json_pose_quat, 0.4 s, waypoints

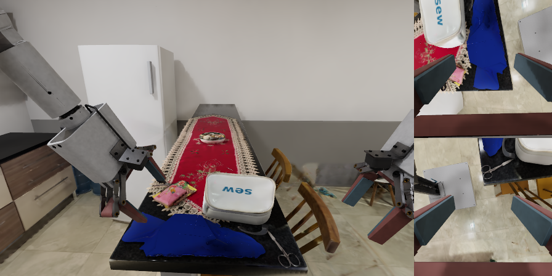R 370 -256 129, 7 35 -94, 98 -19 0, 78. L 416 103 138, 32 -37 -87, -88 21 -41, 78. Base. Head 0 19. Camera 98 1 367, 95 0 -32, 0 -100 0
{"right": {"position": [0.370, -0.256, 0.129], "rotation": [0.113, -0.760, -0.625, -0.140], "gripper": 0.078}, "left": {"position": [0.416, 0.103, 0.138], "rotation": [0.018, -0.574, 0.779, -0.252], "gripper": 0.078}, "base": [0.000, 0.000, 0.000], "head": [0.000, 0.331]}

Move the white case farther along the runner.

{"right": {"position": [0.369, -0.256, 0.129]}, "left": {"position": [0.415, 0.103, 0.138]}, "base": [0.019, -0.001, 0.000]}
